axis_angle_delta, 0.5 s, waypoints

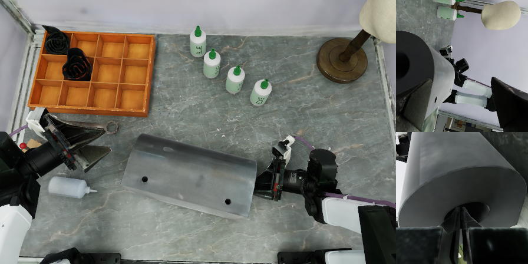R 204 -125 82, 21 95 -23, -32 -16 -94, 0. L 296 228 208, 63 -74 -23, 22 -11 97, 81. Camera 116 2 866, 29 0 -96, -1 -100 0

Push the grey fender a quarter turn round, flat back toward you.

right position: 2.7 -0.1 2.5; rotation: 0.08 -0.99 -0.07 10.9
left position: -0.1 -0.1 0.0; rotation: 0.84 -0.52 -0.14 0.2; gripper: 8.2
